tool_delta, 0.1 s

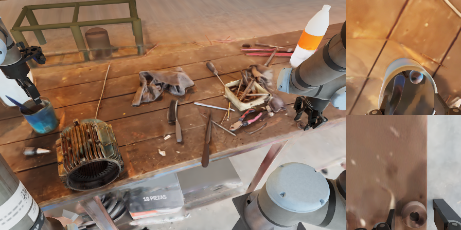R 534 700 591, 0 100 0, 30 0 -95, 55. L -516 569 604, 1 100 0, 74 -1 -67, 61. Camera 715, 0 74 67, 100 0 0

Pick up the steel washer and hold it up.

R500500501500500500495 L500500500500500500499
